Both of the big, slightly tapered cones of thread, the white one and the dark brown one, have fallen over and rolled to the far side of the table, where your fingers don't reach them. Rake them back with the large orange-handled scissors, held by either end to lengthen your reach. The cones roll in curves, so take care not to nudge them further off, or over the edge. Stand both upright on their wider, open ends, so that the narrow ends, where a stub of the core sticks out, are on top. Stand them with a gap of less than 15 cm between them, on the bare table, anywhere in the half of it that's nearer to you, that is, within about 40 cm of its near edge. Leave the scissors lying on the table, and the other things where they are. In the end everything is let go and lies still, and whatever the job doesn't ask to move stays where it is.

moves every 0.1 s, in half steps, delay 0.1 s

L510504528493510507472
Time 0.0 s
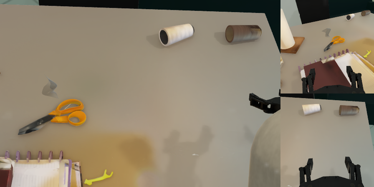C554 R596672374480556581597500524072e634665251 L439678308529527592595499470073e471639191

L519510556484518514472
L520502552488516512482
L520504552488518510500
L521512560484520514500
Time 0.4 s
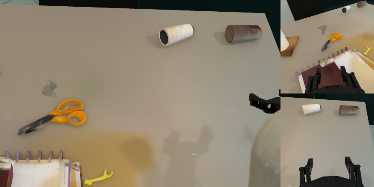C554 R596672374480556581597500524072e634665251 L442680317537538585591502459046e462639196

L516504551488516512500
L518506552488518510500
L520510562484520514500
L514506551488516512500
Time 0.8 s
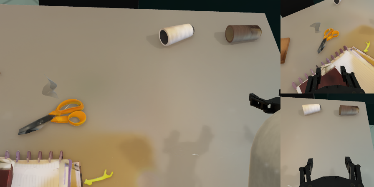C554 R596672374480556581597500524072e634665251 L446682329543551575585505447046e449637205

L516506549488516512500
L519514558484520514500
L516506551488518512500
L512508551486516512500
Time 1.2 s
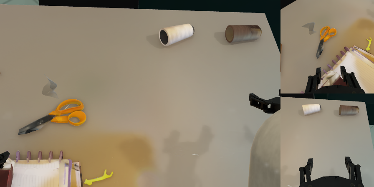C554 R596672374480556581597500524072e634665251 L450684339547561564577507436046e437632220

L517514559484518514500
L512506551488516512500
L510518548488514512500
L515530555484518514500
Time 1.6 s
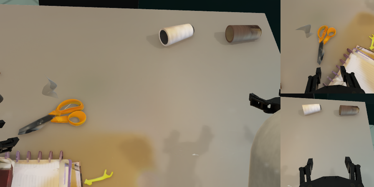C554 R596672374480556581597500524072e634665251 L453687348549571551569505427046e429627236

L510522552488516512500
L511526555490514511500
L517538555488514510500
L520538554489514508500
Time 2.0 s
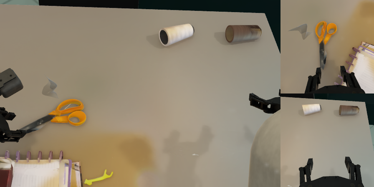C554 R596672374480556581597500524072e634665251 L455695357547580538559504419046e430630252

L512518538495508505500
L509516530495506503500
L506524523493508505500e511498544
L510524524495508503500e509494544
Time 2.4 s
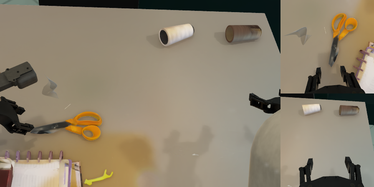C554 R596672374480556581597500524072e634665251 L458700364546583531554502416046e434635263

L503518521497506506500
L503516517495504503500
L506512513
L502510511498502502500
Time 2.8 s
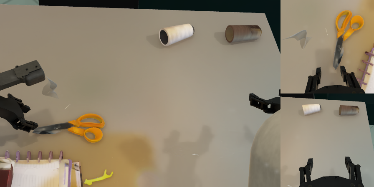C554 R596672374480556581597500524072e634665251 L459703367545585527551501414046e435634270

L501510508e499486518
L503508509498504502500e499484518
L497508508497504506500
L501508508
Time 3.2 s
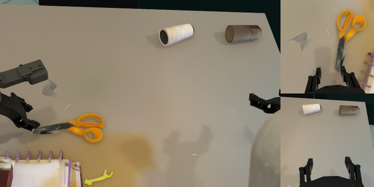C554 R596672374480556581597500524072e634665251 L459705369544586525549500413046e436633273

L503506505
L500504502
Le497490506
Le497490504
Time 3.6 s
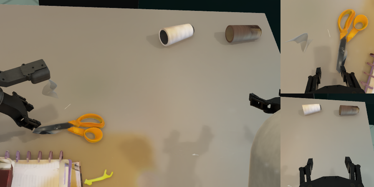C554 R596672374480556581597500524072e634665251 L460706369544586525549500413046e437633275

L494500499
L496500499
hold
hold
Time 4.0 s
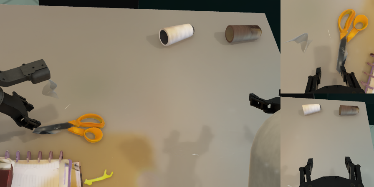C554 R596672374480556581597500524072e634665251 L459706369544587525549500413046e436632275

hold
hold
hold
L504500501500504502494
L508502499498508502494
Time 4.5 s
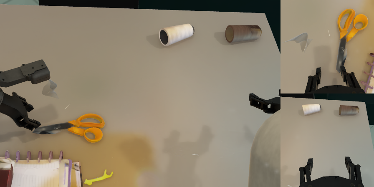C554 R596672374480556581597500524072e634665251 L459706369543587524548501412044e436632275

L511502496498510502500
L511504496499510504500
L509502497499506504500
L512502498500508502500e496484510
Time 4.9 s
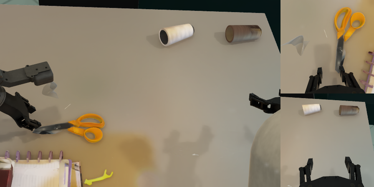C554 R596672374480556581597500524072e634665251 L461706369543588521543501410040e437631277

L513502496498510502500e496482512
L507502495497510504500
L509502497499508504500
L509504497500506502500
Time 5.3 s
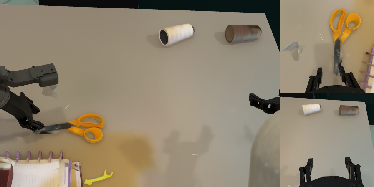C554 R596672374480556581597500524072e634665251 L462707368543589518537501407040e437629278

L511502498500508502500
L511502496497510504500e500486512
L513502496497510504500e500484512
L509502497499510504500
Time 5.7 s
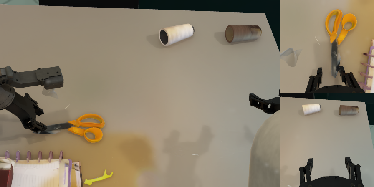C554 R596672374480556581597500524072e634665251 L465707367542590514532500405040e437628280

L506502499
L509504497500506502500
L509504495499508504500
L513504496497510504500e502484512
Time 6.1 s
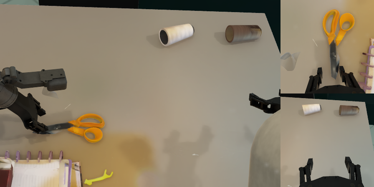C554 R596672374480556581597500524072e634665251 L466708367541590513527501404040e437627281

L515502496498510502500e501482516
L506500501500506502500
L506502499500506502500
L509504497499508504500
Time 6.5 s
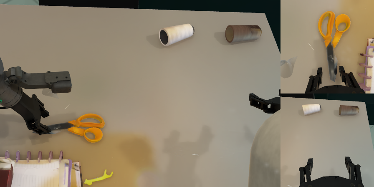C554 R596672374480556581597500524072e634665251 L468708366541591510522500402040e438625283

L511506496499510504500
L511504498500508502500
L511506498e502486511
L507508497498504502500e502484512
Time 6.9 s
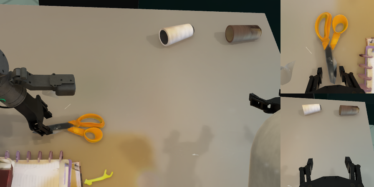C554 R596672374480556581597500524072e634665251 L470709366540591508518500402040e438625284

L501510496499506504500
L502510498
L502512500
L502514498
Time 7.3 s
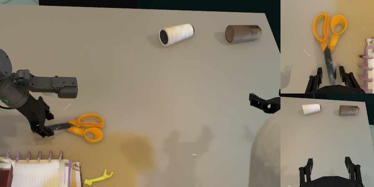C554 R596672374480556581597500524072e634665251 L470711366539592507515501401040e438623285

L502510498
L500510498e503490509
L500512500e502490511
L496512499
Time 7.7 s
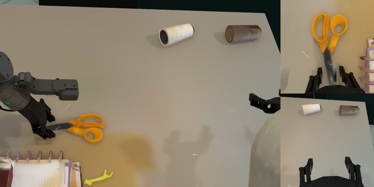C554 R596672374480556581597500524072e634665251 L470713365539592506515500401040e439623286

L502508500
L502508500
L502512498
L502514498
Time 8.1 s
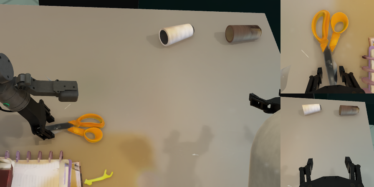C554 R596672374480556581597500524072e634665251 L470714366539592507515501401040e439623287

L500500500
L500500500
hold
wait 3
L500502500500500500460
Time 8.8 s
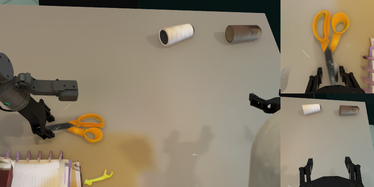C554 R596672374480556581597500524072e634665251 L470714366539592507515501401040e439623287

L500502500500500500460
L500500500500500500473
L500500500500500500475
L500500500500500500475
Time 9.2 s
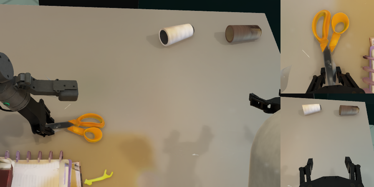C554 R596672374480556581597500524072e634665251 L470714366539592507515501401025e439622286

L500500500500500500475
L511466508500484500490
L524432516500468500490
L549436522504464499490
L566464521505466497490
L575488510501466496490
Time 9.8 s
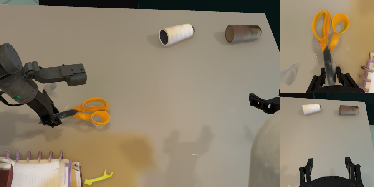C554 R596672374480556581597500524072e634665251 L477704370536592516540501408025e437621284

L577496511500466498490
L556496505500482498490
L554496505500480498490
L561496512500468500490
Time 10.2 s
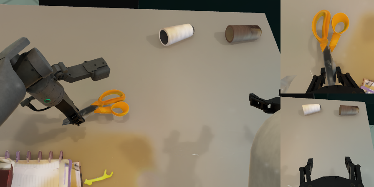C554 R596672374480556581597500524072e634665251 L487704372531592524559501419025e439625285

L558496503500482498490
L556496505501480496490
L559498512500468498490
L558496503501482496490
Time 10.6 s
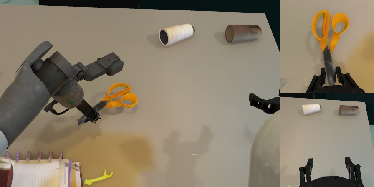C554 R596672374480556581597500524072e634665251 L499704374525592529573501432025e444632286

L558496503501480496490
L561496512500468500490
L561498502499482496490
L547496508502478502490
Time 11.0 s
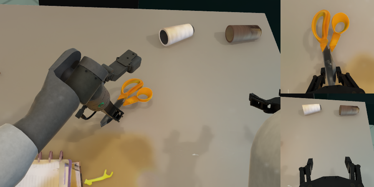C554 R596672374480556581597500524072e634665251 L509705374522592532583500444025e453641288

L561496512502468500490
L554498507500478498490
L556500505498476498490
L559500512500466500490e562524520
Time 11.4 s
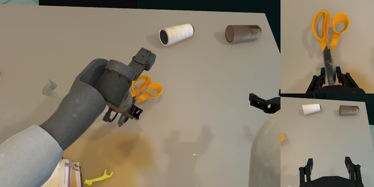C554 R596672374480556581597500524072e634665251 L518704376514592536592502461025e461645292

L556498505501480496490e535502522
L545500509500480500490
L549500512500470500490
L552500504500480498490
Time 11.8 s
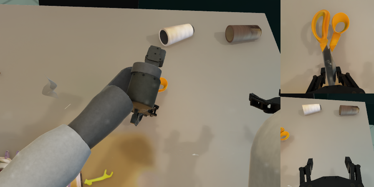C554 R596672374480556581597500524072e634665251 L530705378508592539598501479025e470648295

L534510503500482498490e521488522
L525518506500480500490e519484521
L523516508500484502490
L516508503500492500490
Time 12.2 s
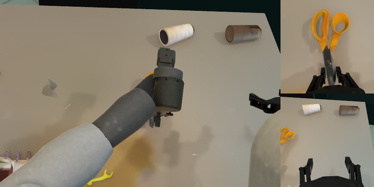C554 R596672374480556581597500524072e634665251 L536708379503592539600500492025e477648298

L508510503500492500490
L504514503500492500490
L506516499500492500490e505494507
L504514501500494500490e501490508
